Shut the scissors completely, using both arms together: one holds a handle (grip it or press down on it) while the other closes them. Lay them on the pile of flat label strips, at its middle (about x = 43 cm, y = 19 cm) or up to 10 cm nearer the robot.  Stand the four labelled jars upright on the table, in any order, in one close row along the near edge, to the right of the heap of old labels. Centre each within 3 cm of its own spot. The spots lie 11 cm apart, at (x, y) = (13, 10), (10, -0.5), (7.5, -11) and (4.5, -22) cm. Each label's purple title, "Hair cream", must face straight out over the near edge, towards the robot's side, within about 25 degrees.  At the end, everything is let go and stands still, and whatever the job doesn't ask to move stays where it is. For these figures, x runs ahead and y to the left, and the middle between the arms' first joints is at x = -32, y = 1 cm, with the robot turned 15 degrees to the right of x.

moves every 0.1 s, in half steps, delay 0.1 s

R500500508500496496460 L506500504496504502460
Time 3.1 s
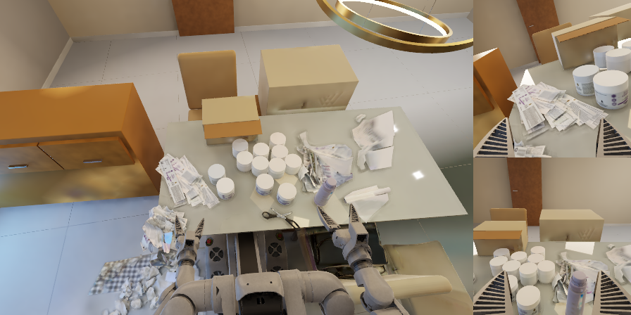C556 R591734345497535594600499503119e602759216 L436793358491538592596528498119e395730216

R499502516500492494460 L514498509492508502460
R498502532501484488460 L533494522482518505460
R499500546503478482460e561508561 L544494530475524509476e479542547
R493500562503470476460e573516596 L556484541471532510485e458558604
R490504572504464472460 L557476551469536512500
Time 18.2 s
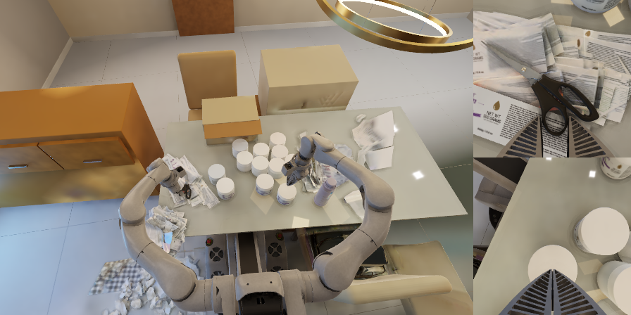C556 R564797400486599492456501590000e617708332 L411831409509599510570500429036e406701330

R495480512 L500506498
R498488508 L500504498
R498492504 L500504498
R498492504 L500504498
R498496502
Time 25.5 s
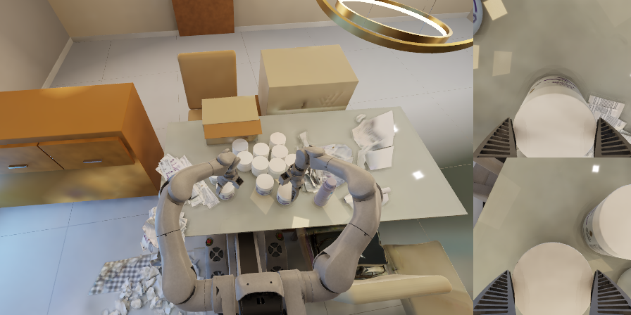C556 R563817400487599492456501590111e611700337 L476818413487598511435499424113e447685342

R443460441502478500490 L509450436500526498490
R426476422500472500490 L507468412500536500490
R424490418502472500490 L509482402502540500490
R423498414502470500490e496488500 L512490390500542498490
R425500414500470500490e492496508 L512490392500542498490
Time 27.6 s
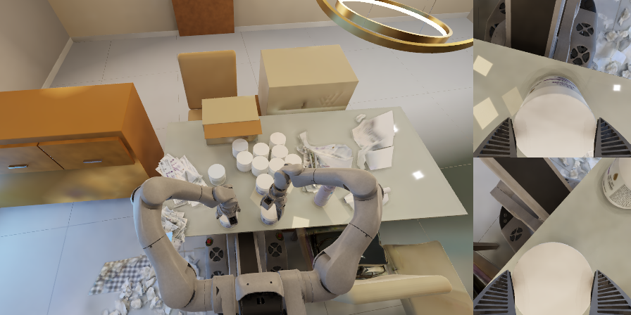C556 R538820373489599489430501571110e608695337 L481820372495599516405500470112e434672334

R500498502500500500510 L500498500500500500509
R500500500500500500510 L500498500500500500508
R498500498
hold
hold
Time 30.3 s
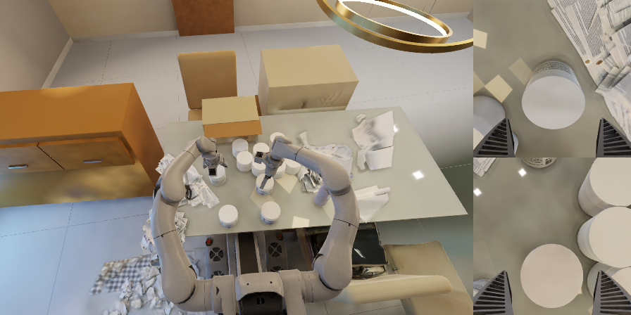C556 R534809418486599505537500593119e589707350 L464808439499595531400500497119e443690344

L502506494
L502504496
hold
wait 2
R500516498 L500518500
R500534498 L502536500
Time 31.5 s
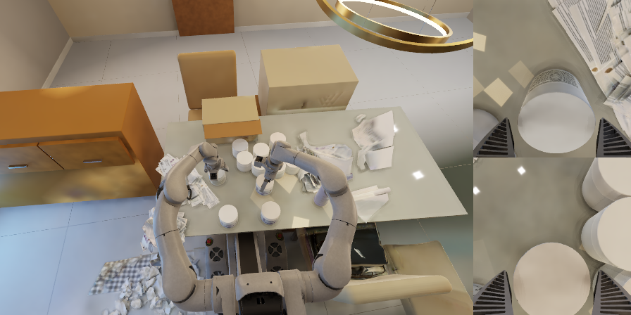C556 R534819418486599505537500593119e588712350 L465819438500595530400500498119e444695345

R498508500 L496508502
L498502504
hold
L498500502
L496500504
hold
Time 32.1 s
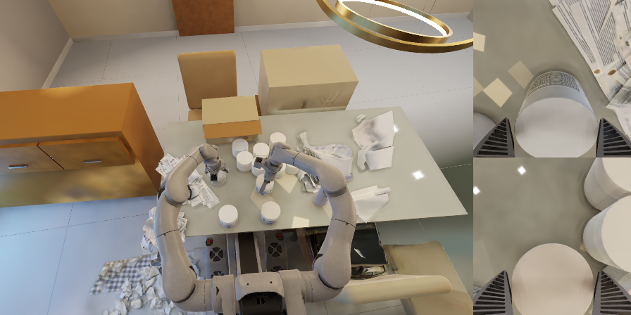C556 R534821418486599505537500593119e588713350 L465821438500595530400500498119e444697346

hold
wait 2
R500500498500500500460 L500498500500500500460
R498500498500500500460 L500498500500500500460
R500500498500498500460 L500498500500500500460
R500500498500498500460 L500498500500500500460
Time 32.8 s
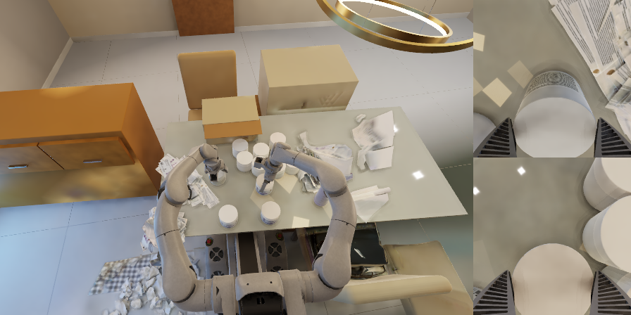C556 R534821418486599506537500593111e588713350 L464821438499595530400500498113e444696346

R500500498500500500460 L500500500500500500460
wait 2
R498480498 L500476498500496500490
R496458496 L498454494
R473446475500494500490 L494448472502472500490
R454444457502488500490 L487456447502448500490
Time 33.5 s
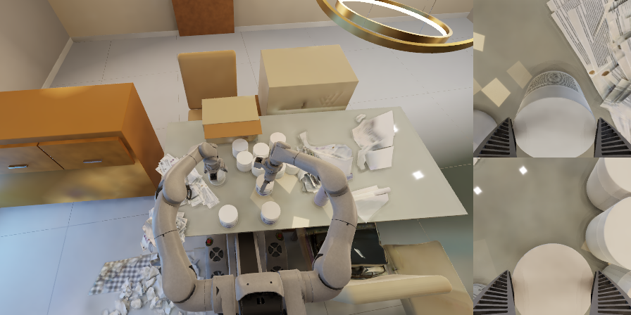C556 R532817414486599504535501594111e589711350 L463815435496595530401499488113e441692344

R433460436502484502490 L478472423502432498490
R430476430504484500490 L473484414502422500490
R428486420502482500490 L471492404502416500490
R432490418502482500490 L473492402502414500490e483488489
R445492411502482500490 L474492398502412500490
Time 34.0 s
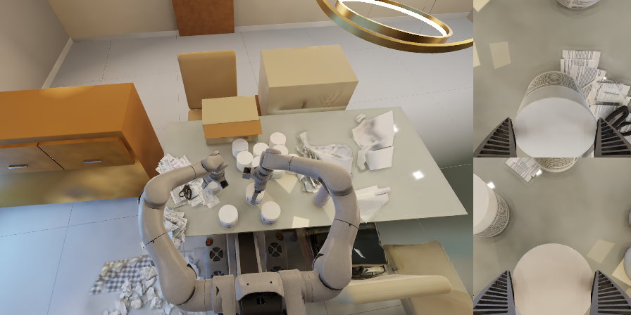C556 R515813395485599503522500598111e589708350 L457812412479595521430500429113e431684339

R457496400500480498490 L474496396502412500490
R482506397498482498490 L476498397502412502490
R495512402500484500490 L476502395500414502490e516502507
R503528438500490500490 L486504395498418502490e512510507
R502540472 L491498403502420502490
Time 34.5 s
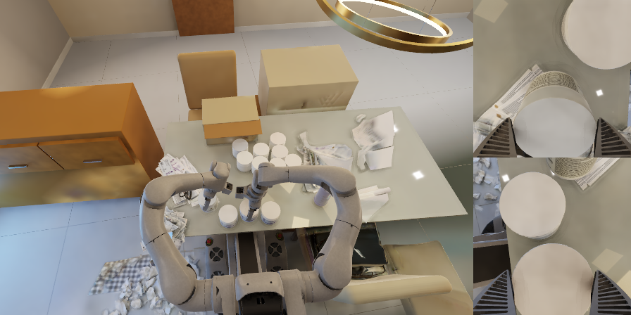C556 R509815372485599501508500600111e591708349 L451811385470595499502500400113e432684339

R500536494e500500500 L497506410500426502490
R502524498e500488500 L497502416502428504490
R496500508 L497514440504440504490e552468499
R500500500500500500490 L500500500500500500490
R500500500 L500500500500500500490
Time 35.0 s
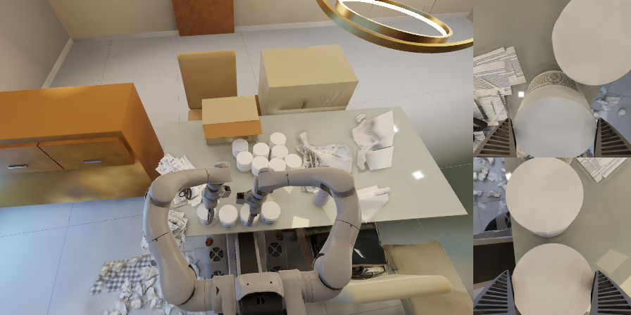C556 R510821371485599500508501600111e591710349 L450815373472595488532498405113e437681340

L512498493500494498490
L499504488
L496502498
L497512488500486500490
L495522478500474500490
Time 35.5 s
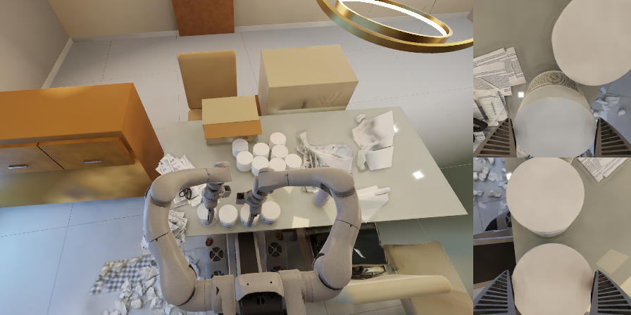C556 R510821370485599500507502600111e591710349 L452815371474596487537498407113e438681340

L493530478502478504490e514512509
L493526490504486508490e526506507
L504512502504496504490
L506504504
L504504498
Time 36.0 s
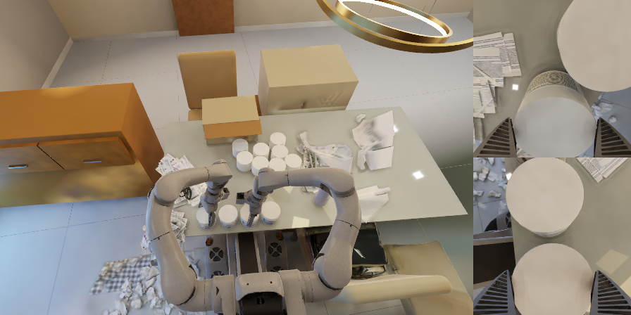C556 R510820371485599500507501600111e591710349 L450820368472595485548500412113e440683341

L504504498
L504504498
L504502498
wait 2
R500500500500500500514 L502502500500500498514
R500500500500500500510 L502502500500500500508
R500500500500500500509 L500500500500500500508
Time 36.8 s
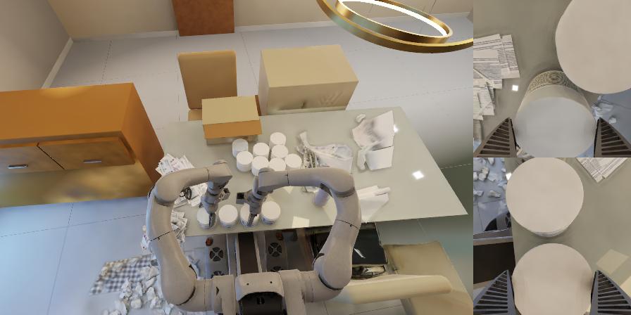C556 R509820371485599500507501600116e591710349 L451820368473595486548500412116e440683341

hold
hold
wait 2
R502484500 L498482500
R502466500 L498466500
R498434502 L498436504
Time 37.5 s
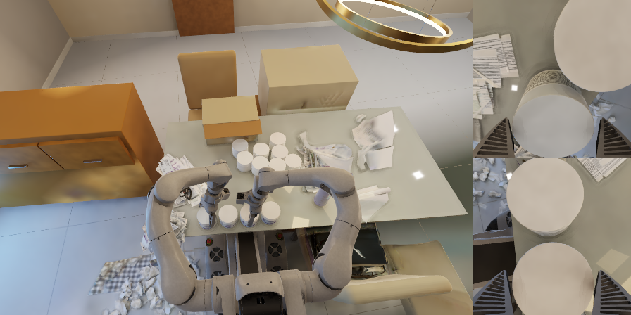C556 R510818370485599499508502600119e591707349 L451818367473595485548500412119e440680339

R498412502 L498416504e516430469
R504402504e505422486 L489406509e516422461
R510402505e509416480 L493404514
R522428507 L481434511
R532458506 L468464504
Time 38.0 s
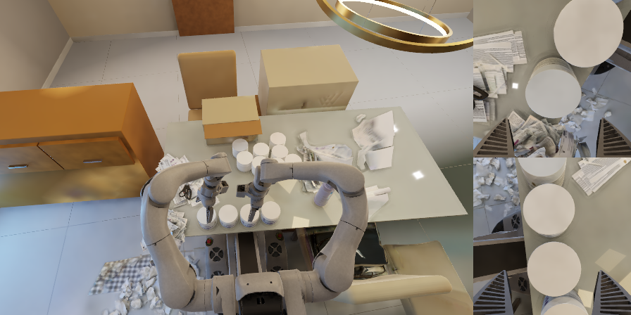C556 R511798370484599499507502600119e593695346 L449798368473595485547500412119e441667333

R526484505 L478486501e505476482
R510492505e506482492 L496494502e515482489
R504496500e500484496 L506494508
R498494500 L504498504
hold
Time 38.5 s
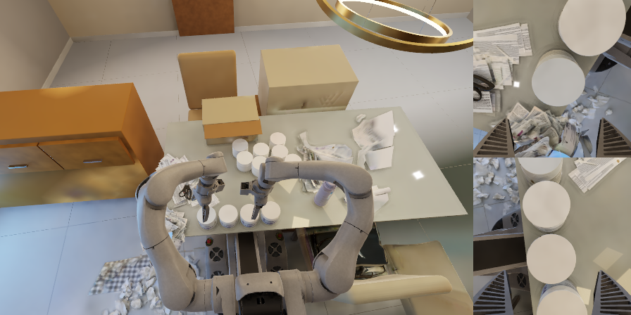C556 R515796371485599500508501600119e596692344 L446796367473595485548500412119e440664330

hold
hold
hold
hold
hold
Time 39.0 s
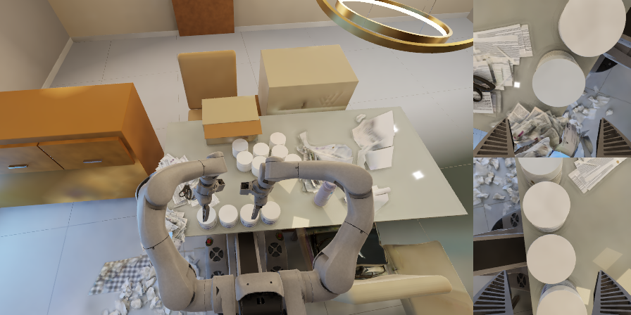C556 R515796371485599500507501600119e596691344 L446796367473595485548500412119e441663330

hold
hold
hold
hold
hold
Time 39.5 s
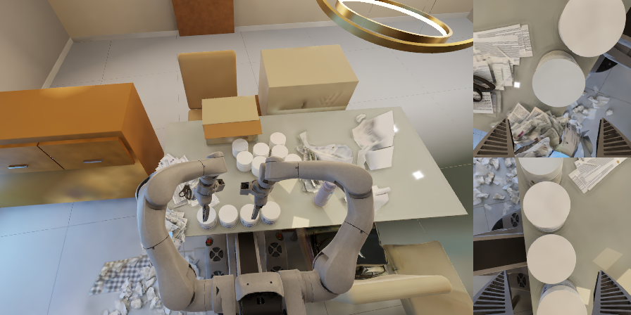C556 R515796371485599500507501600119e596691344 L446796367473595485548500412119e441663330

hold
hold
hold
hold
hold
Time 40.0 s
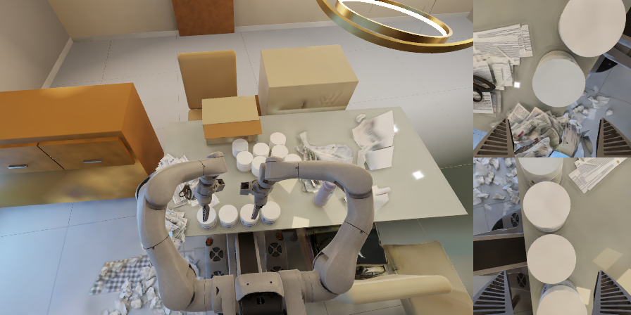C556 R515796371485599500507501600119e596691344 L446796367473595485548500412119e441663330

done
